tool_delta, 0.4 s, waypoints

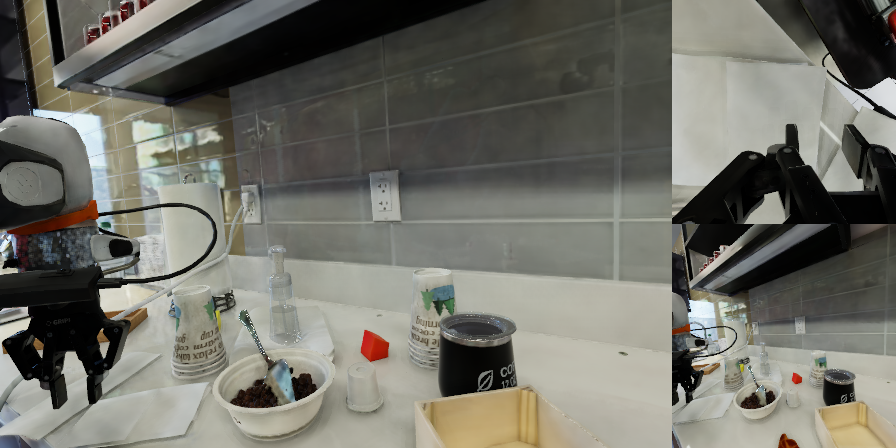R -355 242 450, -1 100 0, -98 -1 -18, 38. Camera 281, -1 9 100, 100 7 0

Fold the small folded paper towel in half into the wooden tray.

R491499529500500504501
